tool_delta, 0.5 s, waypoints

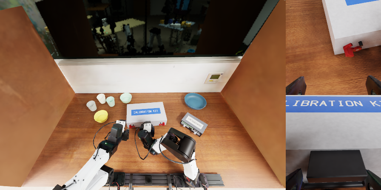R 15 819 420, -1 35 94, 100 -3 2, 65. L -157 755 355, 10 67 73, 99 0 -14, 65. Camera 878, -2 74 68, 100 2 0

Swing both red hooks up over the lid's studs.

R528540448506490508501 L500524511496502472499
